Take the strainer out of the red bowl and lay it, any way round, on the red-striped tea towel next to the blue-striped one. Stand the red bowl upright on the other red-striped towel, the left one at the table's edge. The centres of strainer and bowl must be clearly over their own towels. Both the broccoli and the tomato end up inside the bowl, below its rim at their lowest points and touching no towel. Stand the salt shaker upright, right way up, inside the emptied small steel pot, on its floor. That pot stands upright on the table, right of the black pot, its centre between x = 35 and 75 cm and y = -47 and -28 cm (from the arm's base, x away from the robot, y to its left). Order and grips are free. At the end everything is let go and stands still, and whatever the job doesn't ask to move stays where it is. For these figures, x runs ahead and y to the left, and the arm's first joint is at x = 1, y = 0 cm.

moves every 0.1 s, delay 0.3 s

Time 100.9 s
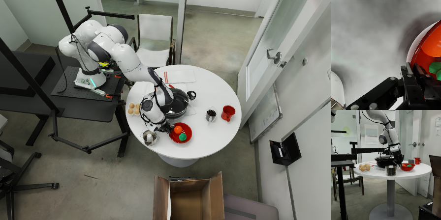C555 R510782397538593501593462499004e431639448

R502446501
R501444502
R499458503
R498472503
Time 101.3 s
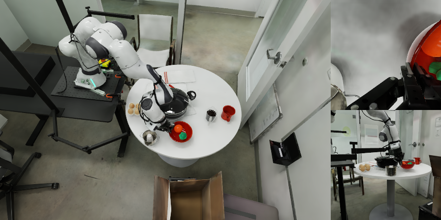C555 R509776396538592502592462498004e430636449

R497485503
R497492501497500502497
R499494500497500502497
R501492499497500501497
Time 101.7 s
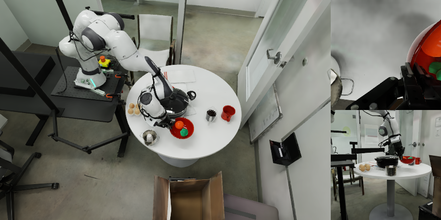C555 R510764396539592502592461498004e427627454

R503491499
R502492499
R501495498
R499499498
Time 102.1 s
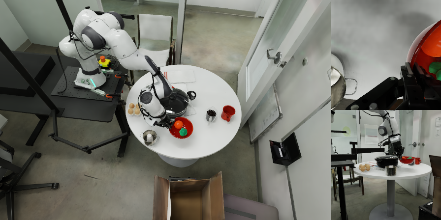C555 R509764397537593502593463498004e427627455

R499501498
R499502499
R500502499
R501502499
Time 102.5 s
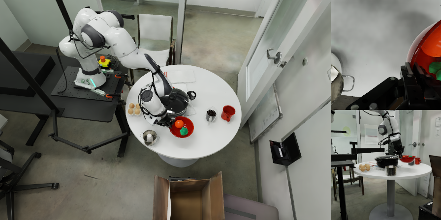C555 R510762397537593500593463499004e427625455

R502501499
R502501499
R502501499
R502501499
R502501499
R502501499
R502501499
R502501499
R502501499
R502501499
R502501499
R502485506500496500497
R503470513500491500497
R503451528501485500497
R502436542502480500497
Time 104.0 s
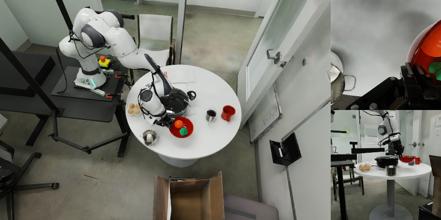C555 R509762397537593500593463499004e427625456

R497433557502476500497
R492436567501474501497
R487456554501481501497
R486470552501484502497
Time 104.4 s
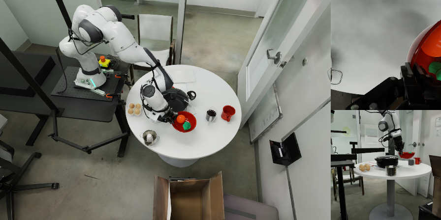C555 R514751402538592504592462512004e424620459

R486480550501485502497
R488483552501484502497
R489486543501487501497
R490486545501487500497
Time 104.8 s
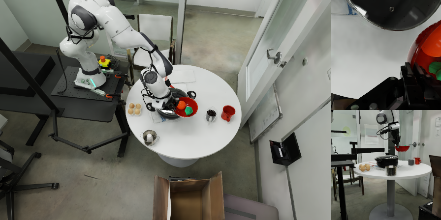C555 R516738416536593510588462528004e418610467

R491487547501486500497
R491488553501485501497
R491490544501488501497
R491491546501488501497
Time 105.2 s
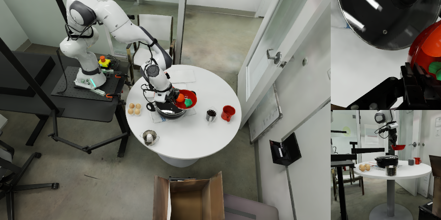C555 R516736426535593514585463537004e417607470

R491492547501487500497
R492493551501486500497
R491494542501488500497
R491494544501488500497
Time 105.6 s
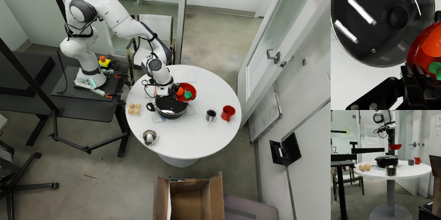C555 R518734440532593518580463547004e415605474

R492494545501488500497
R492494550500486500497
R492494541500489500497
R492496542500488500497
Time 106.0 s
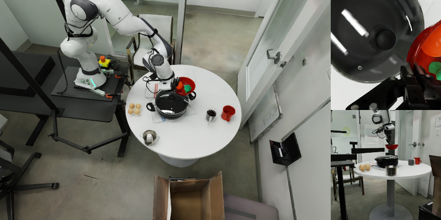C555 R519734452530593522575463555004e415604477

R492498543500487500497
R493500546500486500497
R492500538500488500497
R493503539500488500497
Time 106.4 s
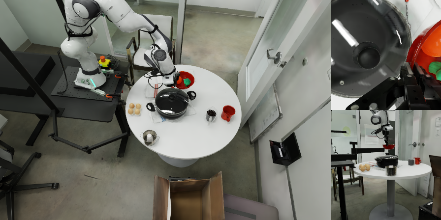C555 R520734465528593525569462562004e415603480

R494507540500487500497
R495510544500486500497
R496510536500488500497
R497514536499488500497
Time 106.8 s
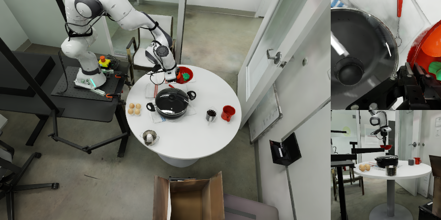C555 R520735477525593529561462569004e416603482

R499517536499487500497
R501520539499486499497
R502517532500488499497
R505520532500488499497
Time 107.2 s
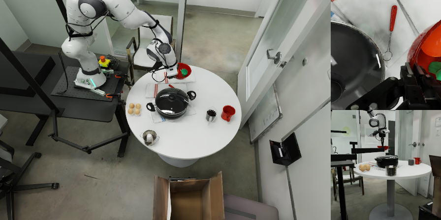C555 R520739489520593531554463576004e418604484

R506522533500487499497
R507526536501486498497
R507521530501489498497
R507525530501489498497
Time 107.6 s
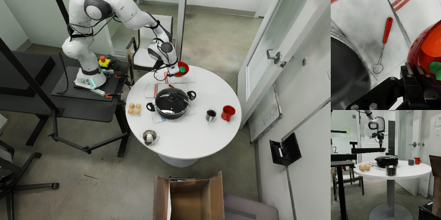C555 R519744499516593533545464582004e422607485

R507527530500488499497
R507531533500486499497
R507525528501489499497
R507529527501489498497
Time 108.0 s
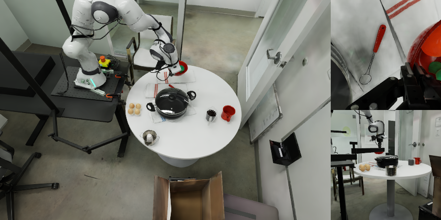C555 R520751509513593534536463586004e428611486

R507532526501488498497
R507532524501488498497
R506533520501491499497
R505533516501494499497
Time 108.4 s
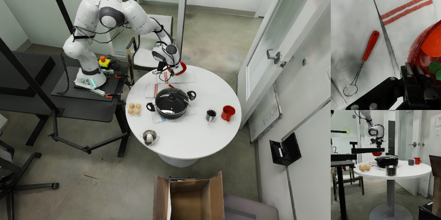C555 R521760517509593535527464589004e434617487

R505523510501496499497
R504521506501497499497
R503519503
R502518502
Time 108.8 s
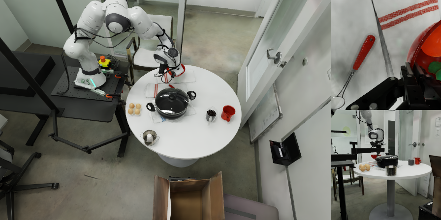C555 R521769523506593536520463591004e439624488

R502513502
R502512502
R502510502
R502510502
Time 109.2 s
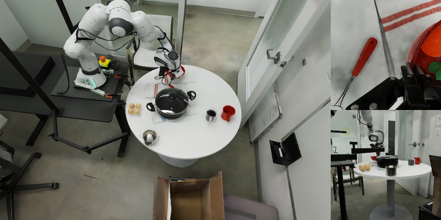C555 R521775523506593536520463591004e442629487

R501510502
R501510502
R501510502
R501508502
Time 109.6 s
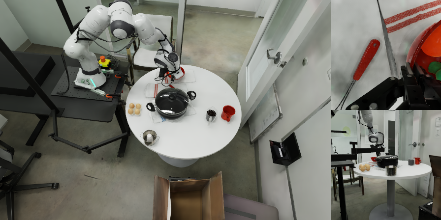C555 R521778523506593536520463591004e444631487

R501505503
R501503503
R501503503
R501503503
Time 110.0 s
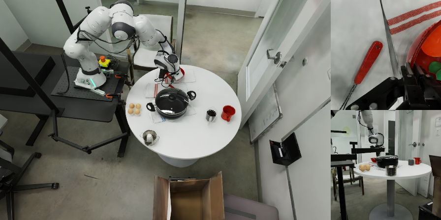C555 R521781523506593536519463591004e445633487

R501503503
R500502502
R499502502
R499502501
R498502501
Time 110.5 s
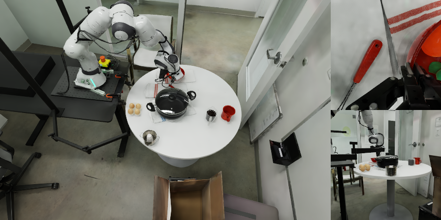C555 R521781523506593536518463591004e445633487

R498501501
R498501500
R498501500
R498501500
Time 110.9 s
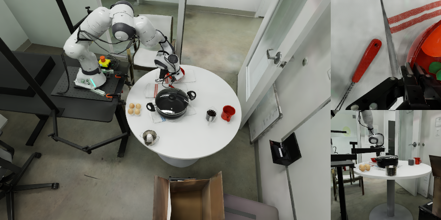C555 R522781523507593537517463591004e445634487

R498501500
R498501500
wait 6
R498500500500500500525
R499500500500500500525
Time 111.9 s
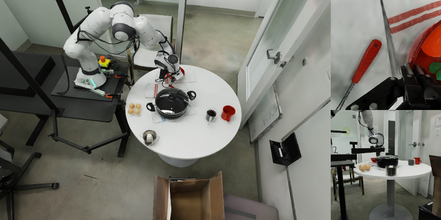C555 R521781524507593537517462591004e445634486

R499500500500500500522
R501497499500500499513
R504493499
R505493499
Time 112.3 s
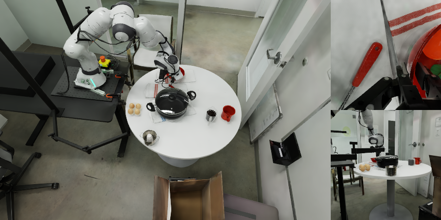C555 R520783524506593537518462591020e445634486

R503493499
R502494499
R501495499
R500497499
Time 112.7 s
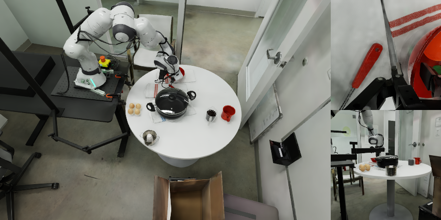C555 R521783524506593537517462591029e446635486

R498498500
R497500500
R493491496
R490482492
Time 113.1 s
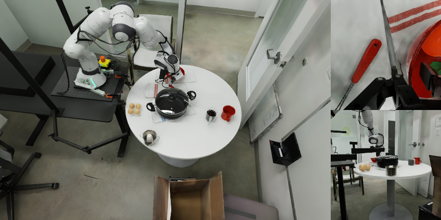C555 R522781524507593537517462591029e445634486

R490471488
R490464486
R491454489
R491448493
R492440498
